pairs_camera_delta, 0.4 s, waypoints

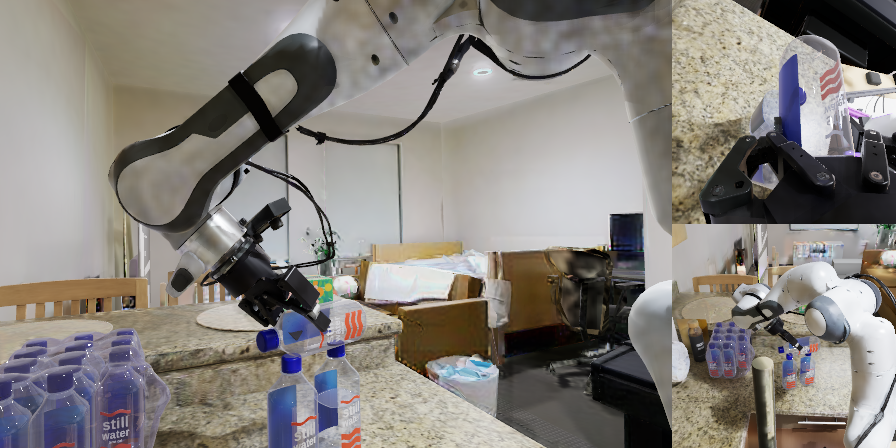R -40 159 559, 68 70 22, 62 -39 -68, 66. Camera 360, -2 -100 1

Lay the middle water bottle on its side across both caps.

position x=+0 y=+0 z=-1 rotation rx=-0.1 ry=+0.1 rz=+0.1 grip=+21
